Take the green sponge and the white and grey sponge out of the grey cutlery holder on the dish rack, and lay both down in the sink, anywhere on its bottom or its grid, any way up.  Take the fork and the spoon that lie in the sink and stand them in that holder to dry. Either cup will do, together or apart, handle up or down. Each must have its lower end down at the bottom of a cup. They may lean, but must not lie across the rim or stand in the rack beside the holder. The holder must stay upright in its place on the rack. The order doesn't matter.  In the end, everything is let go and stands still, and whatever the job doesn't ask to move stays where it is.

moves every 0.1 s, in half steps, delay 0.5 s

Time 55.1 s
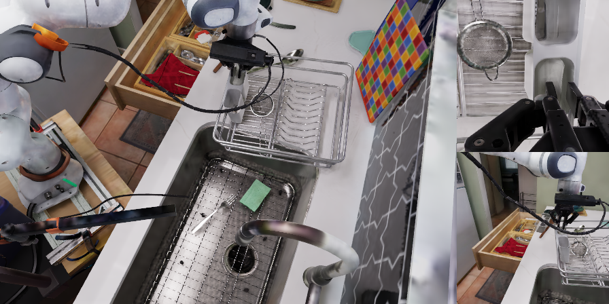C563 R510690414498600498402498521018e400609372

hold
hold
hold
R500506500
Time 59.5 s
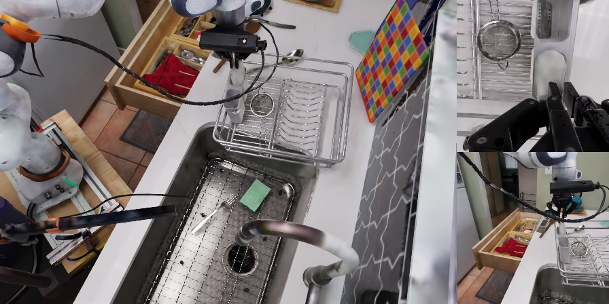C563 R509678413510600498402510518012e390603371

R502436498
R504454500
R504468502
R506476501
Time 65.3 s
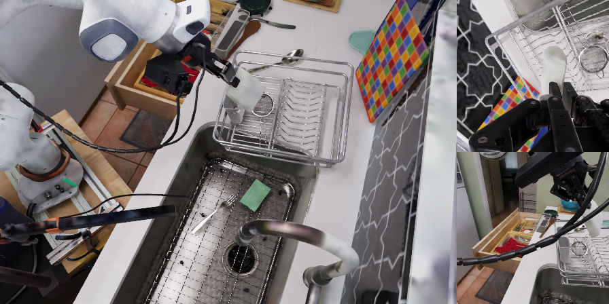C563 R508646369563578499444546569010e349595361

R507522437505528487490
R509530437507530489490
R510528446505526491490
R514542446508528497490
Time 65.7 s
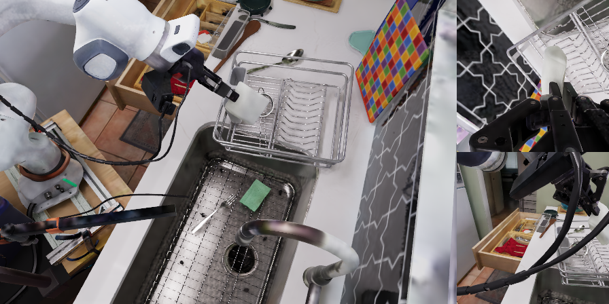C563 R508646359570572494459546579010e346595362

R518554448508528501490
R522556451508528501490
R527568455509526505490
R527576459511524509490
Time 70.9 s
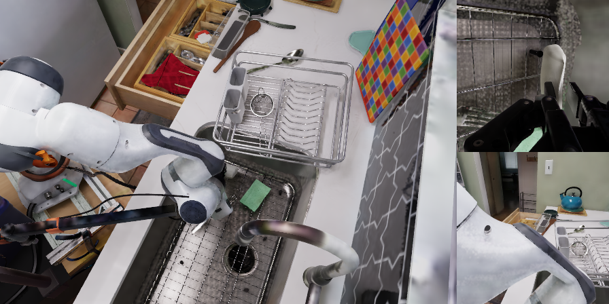C563 R499755358518577562524436573025e407620331

R496498502
R496498500
R496498498
R496498498
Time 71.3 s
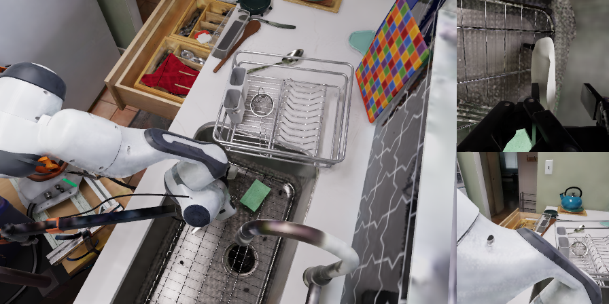C563 R502755359518574564521433571050e408621329

R496498498
R496498496
R496498498
R496498498
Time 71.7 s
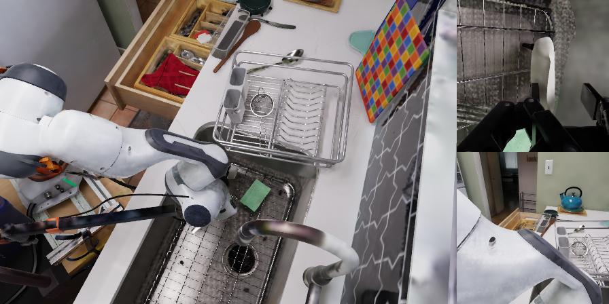C563 R502755359518574565521433571050e408622329

R496498498
R496500498
R496500498
R494502499
R494502499
R494502499
R498502498
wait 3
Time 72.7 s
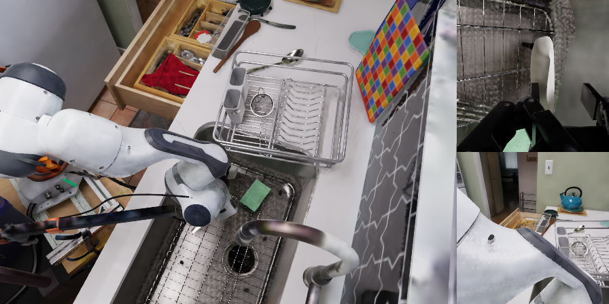C563 R502754359519574565520433571050e408621329

R493482477494496501500
R485462455488490499500
R477452442478480499500
R469448441471474497500
R466458450468468498500
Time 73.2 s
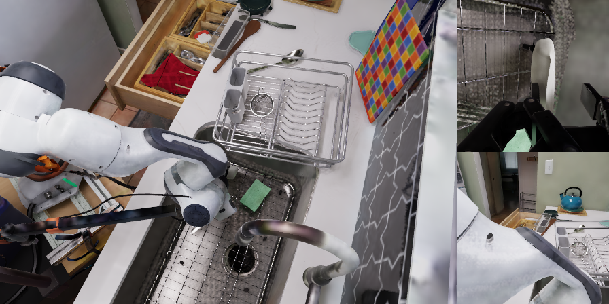C563 R502754359518574564521433571050e407621329

R465468462466466498500
R466480470466464500500
R466488472466464500500
R470494469464466498488
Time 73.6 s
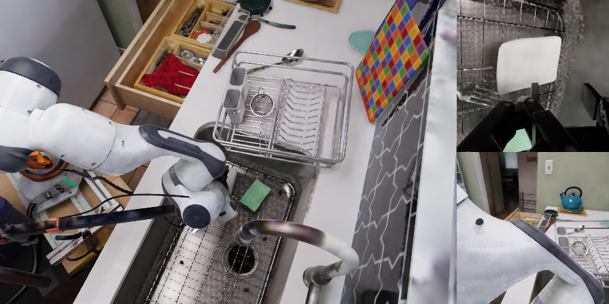C563 R501751352516579559516439578050e405618331

R474500469463466496488
R480506468463464496491
R484512470465464496500
R491520471465462494500
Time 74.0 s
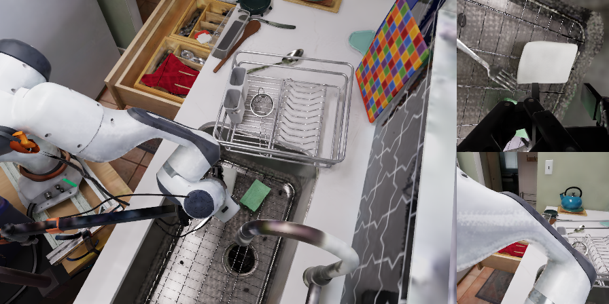C563 R497746344509589545500455589050e401613337

R497528470467462494500
R503538473469460494500
R507546475471458493500
R516560478473456495500
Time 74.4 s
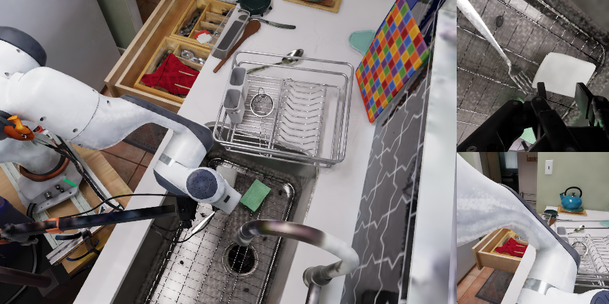C563 R494746339503596528482473595038e400610341

R522568481477458495500
R523566487485464496500
R525564489490470497500
R525558489494476499500
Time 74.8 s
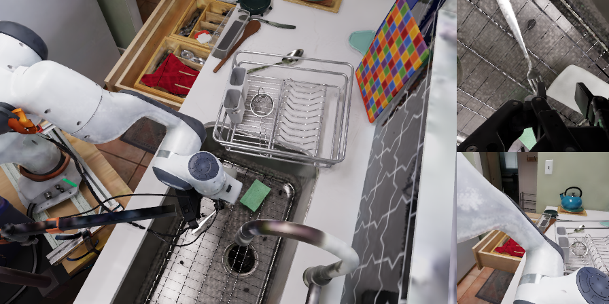C563 R493748335503599511464490593038e401610344

R527550489494478499500
R529546491496482498500
R529542493496484500500
R530540495498484500500
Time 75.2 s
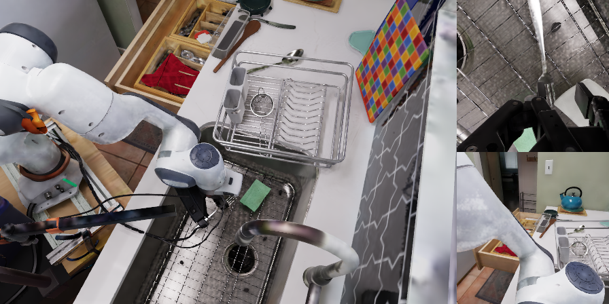C563 R494754333504600500447502585038e404612345

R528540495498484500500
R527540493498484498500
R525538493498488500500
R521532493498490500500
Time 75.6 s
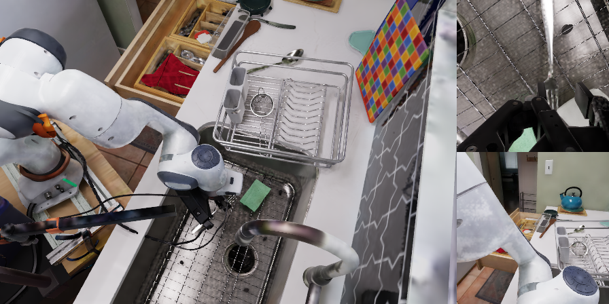C563 R495759332505600497440506580038e407614345

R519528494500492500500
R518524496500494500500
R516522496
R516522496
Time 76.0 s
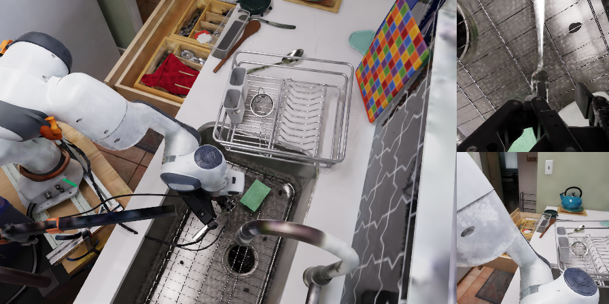C563 R497761332505600495436507577038e409616345

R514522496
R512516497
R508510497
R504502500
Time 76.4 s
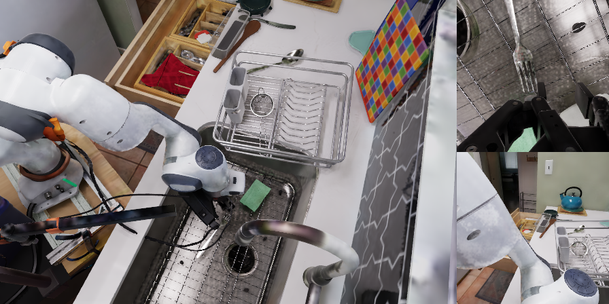C563 R497762331506600495435508576038e410617345

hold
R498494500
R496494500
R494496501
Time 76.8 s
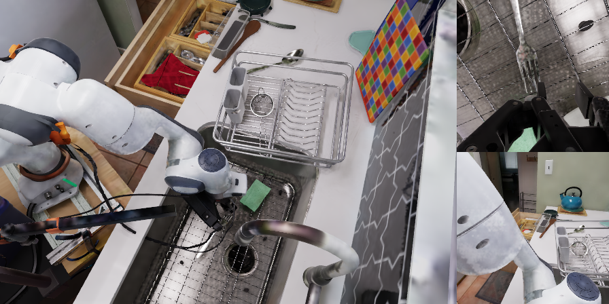C563 R499765331505600495434507575038e412619344

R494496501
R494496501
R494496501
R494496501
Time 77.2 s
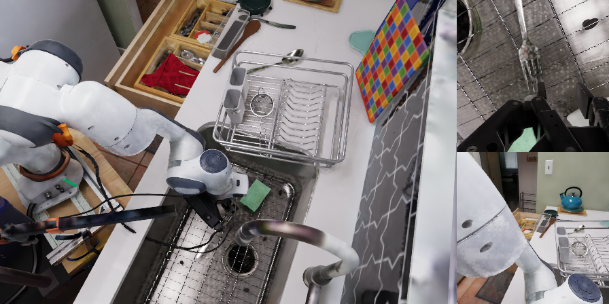C563 R500766331506600495434507574038e413620344

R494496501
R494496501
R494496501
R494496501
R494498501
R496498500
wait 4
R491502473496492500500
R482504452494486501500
